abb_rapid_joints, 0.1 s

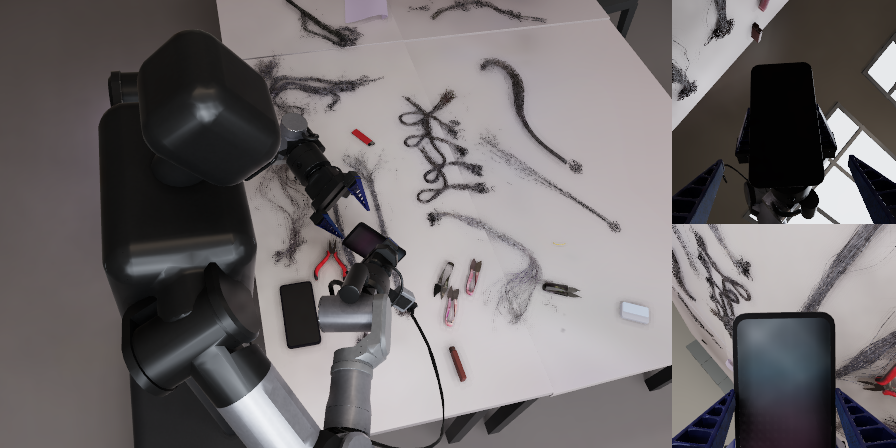R joints -33 -48 57 -119 -28 34 48, 346 36 135, 45 65 -61, -69 -18 -70, 72. L joints -1 25 4 -80 115 77 62, 315 122 145, 36 -93 -12, 67 17 72, 93. Camera 97 -516 1165, 15 53 -84, 96 -27 0
T_ROB_R: MoveAbsJ [-33.5,-47.9,57.4,-118.7,-28.5,33.7,48.0], vmax, fine, tool0;
T_ROB_R: g_MoveTo 71.8;
T_ROB_L: MoveAbsJ [-0.5,25.4,4.2,-80.4,114.7,77.5,62.2], vmax, fine, tool0;
T_ROB_L: g_MoveTo 92.8;

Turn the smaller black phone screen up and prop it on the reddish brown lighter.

T_ROB_R: MoveAbsJ [-34.0,-50.4,54.7,-123.5,-29.0,42.4,51.5], vmax, fine, tool0;
T_ROB_R: g_MoveTo 59.3;
T_ROB_L: MoveAbsJ [1.1,28.2,6.8,-78.8,117.2,81.1,63.5], vmax, fine, tool0;
T_ROB_L: g_MoveTo 93.9;
